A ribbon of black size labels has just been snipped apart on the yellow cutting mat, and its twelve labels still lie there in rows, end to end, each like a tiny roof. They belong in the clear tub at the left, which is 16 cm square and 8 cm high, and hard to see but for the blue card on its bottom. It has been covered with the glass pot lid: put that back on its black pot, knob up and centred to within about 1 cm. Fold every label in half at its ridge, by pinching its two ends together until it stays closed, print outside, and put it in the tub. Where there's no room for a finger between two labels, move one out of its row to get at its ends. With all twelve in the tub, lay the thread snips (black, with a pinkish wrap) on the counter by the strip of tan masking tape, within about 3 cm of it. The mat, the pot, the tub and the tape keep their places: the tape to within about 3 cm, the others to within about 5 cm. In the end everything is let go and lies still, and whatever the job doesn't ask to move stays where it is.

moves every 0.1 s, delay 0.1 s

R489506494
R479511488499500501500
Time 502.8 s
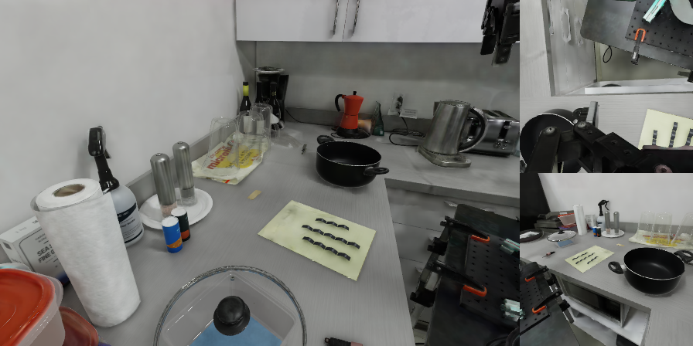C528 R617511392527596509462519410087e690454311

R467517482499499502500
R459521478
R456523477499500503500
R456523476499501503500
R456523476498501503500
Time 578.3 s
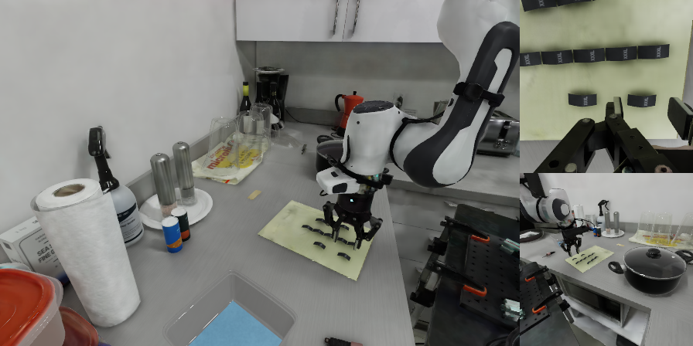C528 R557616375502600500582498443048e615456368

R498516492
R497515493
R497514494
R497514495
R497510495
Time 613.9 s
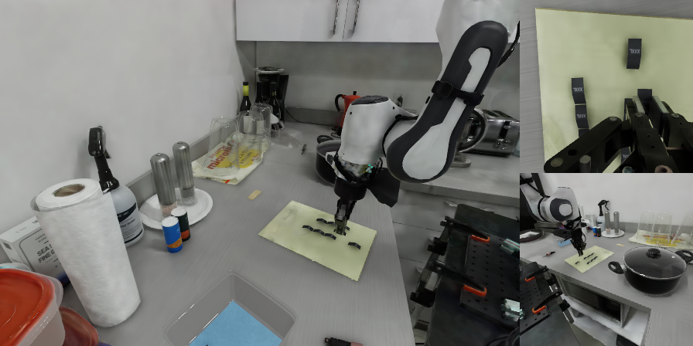C528 R556612385500600501449501414012e614455363

R497508480
R498512487
R498514494
R497514500
R496513502
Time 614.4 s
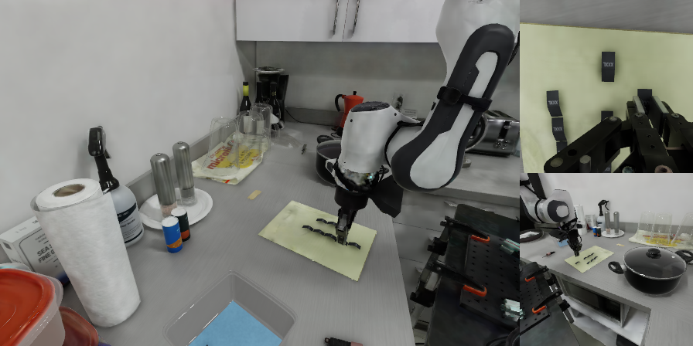C528 R556617379501600500449500414012e611456362

R495511503
R494510502
R494509502
R494509502
R494506502
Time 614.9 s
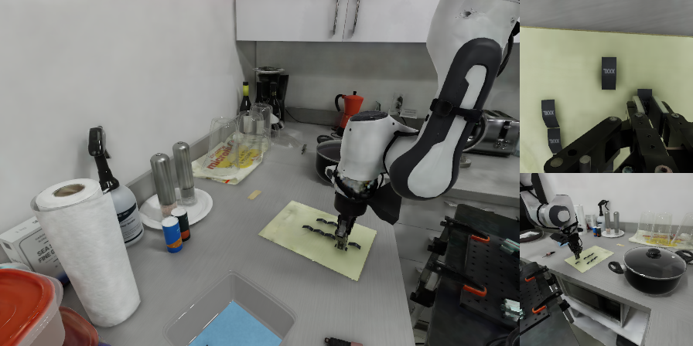C528 R556621379501600500448500414012e608458363

R494503503
R494500503
R494498503
R495499502
R495499502
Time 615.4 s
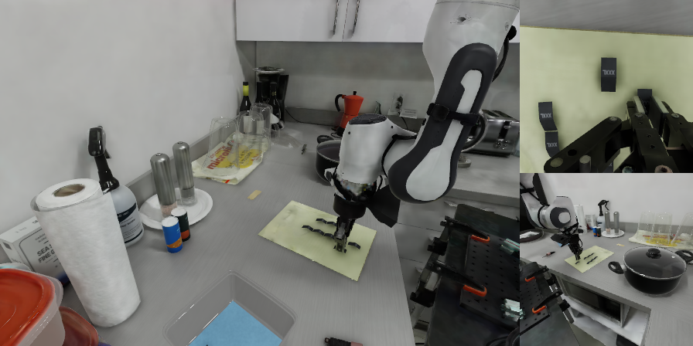C528 R556622379501600500448500414012e607459363

R496499502
R497499501
hold
hold
hold
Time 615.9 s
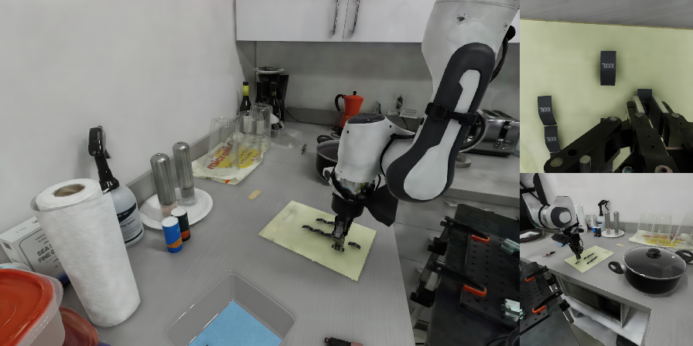C528 R555621380500600500448500414012e607460363

hold
R501499500500500500516
R501498500500500500516
R501485500500500500516
R501472500500500500508
R501469500500500500510
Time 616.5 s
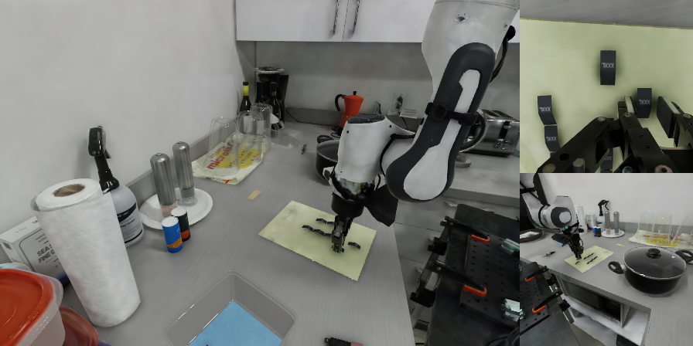C528 R554621380500600500448500414028e608459363

R503468499499500499510
R500466509499500499508
R497465518
R491473530
R485482537
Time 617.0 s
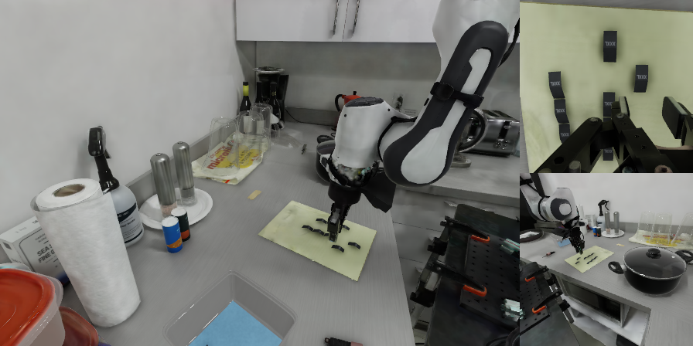C528 R550611386499600502448501415038e613455362

R489490527
R490505520497499499500
R491517514497499499500
R491523511496499498500
R493520509497499499500
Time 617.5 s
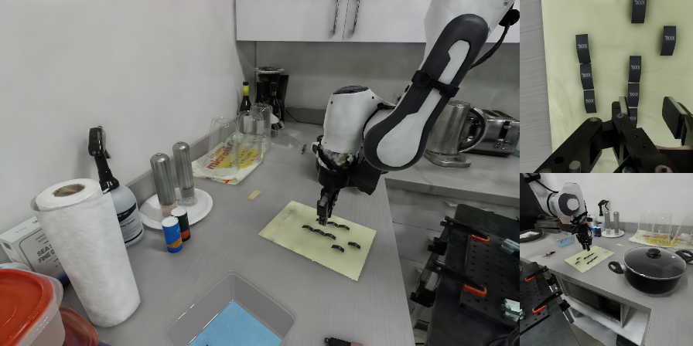C528 R547611394500600502448502415038e612457365

R495519507497499499500
R497517505
R498515503
R499514503
R499512502
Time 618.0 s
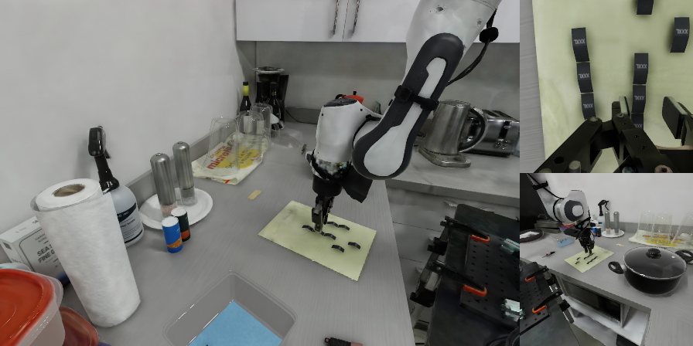C528 R546618395501600501447501415038e607462369

R499511502
R499510502
R499507502
R499504502
R499502502
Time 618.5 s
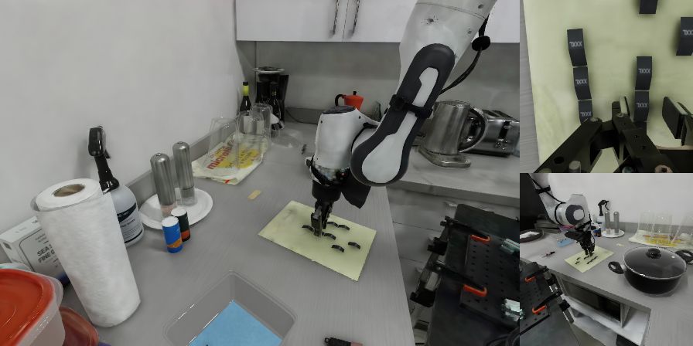C528 R546621395501600500447501415038e606464370

R499500502
R499500502
hold
hold
hold
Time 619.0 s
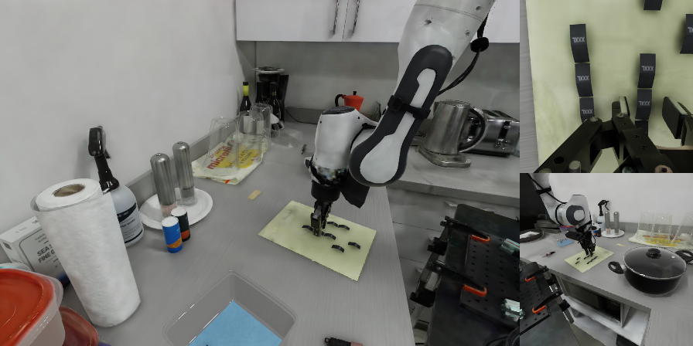C528 R545621395501600500449500414038e605464370

hold
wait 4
R500501500
R500502500
R500502500
hold
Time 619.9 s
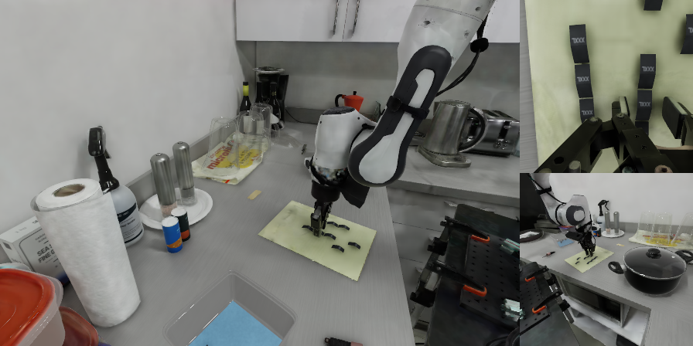C528 R545622395500600500449500414038e605464370

hold
hold
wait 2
R500500500500500500462
R500500499500500500462
R500500499500500500464
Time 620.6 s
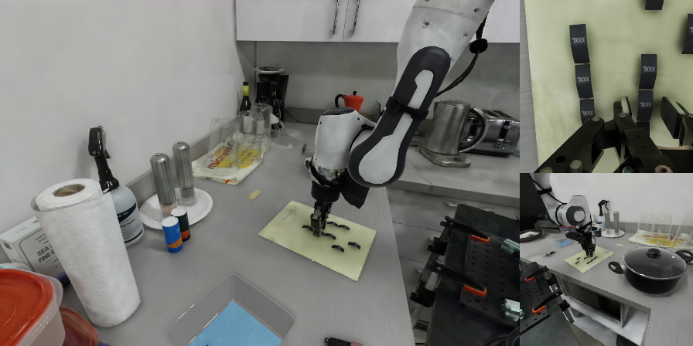C528 R545622396500600500448500414026e605464370

R500500499500500500474
R500500499500500500483
R500500499500500500488
R500500499500500500488
R500500499500500500488
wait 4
R500489500
R500478500
R500466499
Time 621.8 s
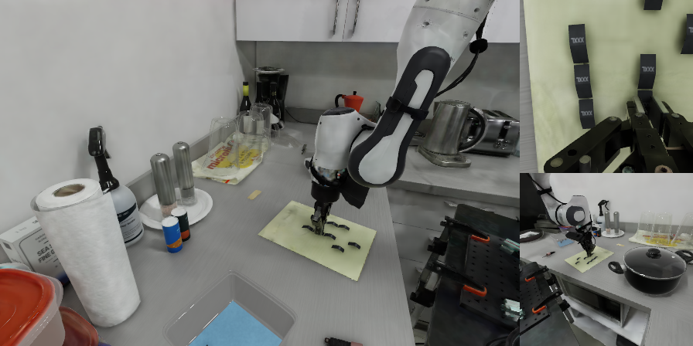C528 R544621395500600500449500414012e606463370

R501456499
R500459490
R499467481
R499486476
R500502476
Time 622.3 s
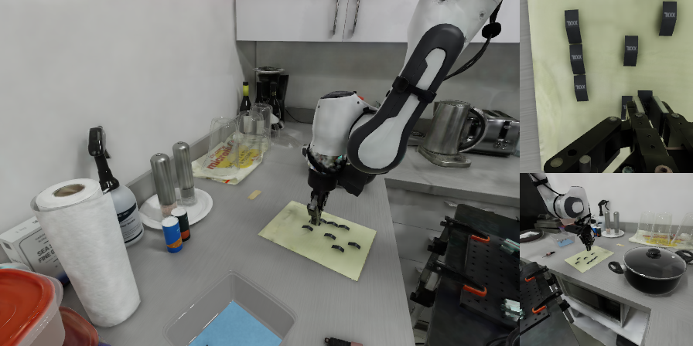C528 R541612393498600500450499414012e609460367

R501510480
R502514487
R502516494
R502515500
R501514503
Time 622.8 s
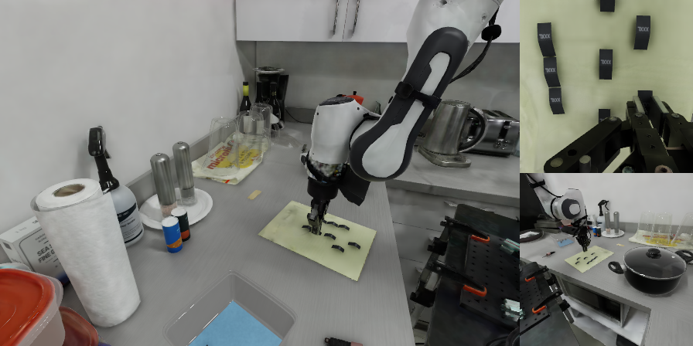C528 R541616387500600498450499414012e607461366

R500512504
R499511503
R498511503
R498510503
R498507503
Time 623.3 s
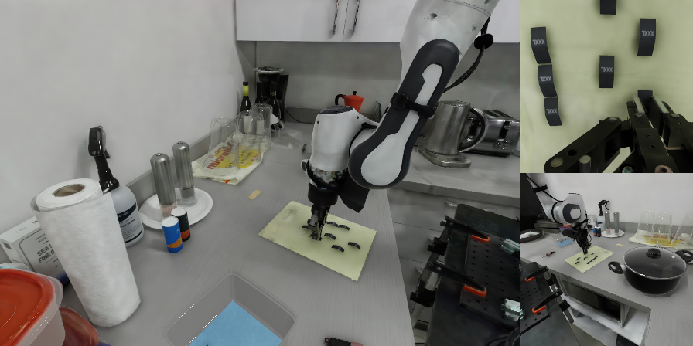C528 R541620387500600498449498414012e605463368

R498504503
R498502503
R499500504
R499500503
R500500502
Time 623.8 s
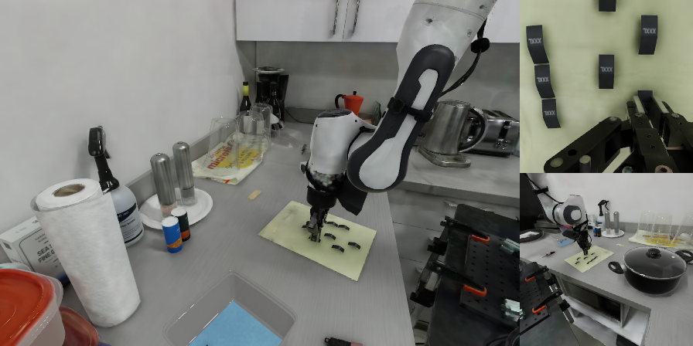C528 R541621388500600499448499414012e603464367

hold
hold
hold
hold
hold
